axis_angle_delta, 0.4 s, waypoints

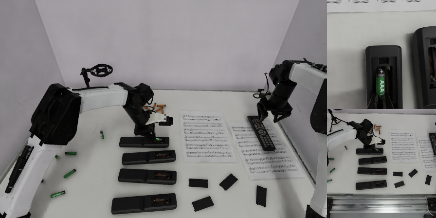R 439 -427 94, 4 0 -100, -5 100 0, 62. L 384 47 37, -4 -43 -90, -100 3 3, 9. Camera -176 7 670, 76 0 -65, 1 -100 2

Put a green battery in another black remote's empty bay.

right position: 0.0 0.0 0.0; gripper: 6.2
left position: -0.1 -0.4 0.0; rotation: -0.88 0.40 0.27 1.4; gripper: 0.0
